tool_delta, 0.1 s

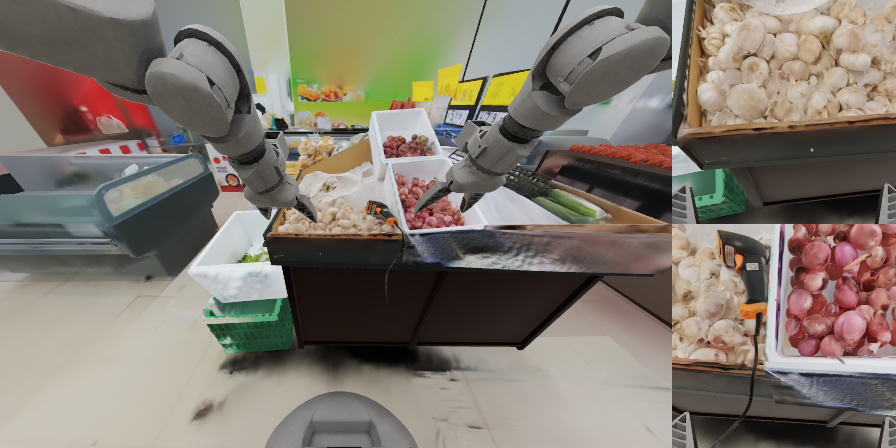R 287 241 459, -2 86 51, 100 0 4, 119. L -118 257 438, 6 82 56, 99 0 -12, 119. Base. Camera 474, 0 54 84, 100 0 0

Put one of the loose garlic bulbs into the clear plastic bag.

R500500500500500500500 L500500500500500500501 B510499499
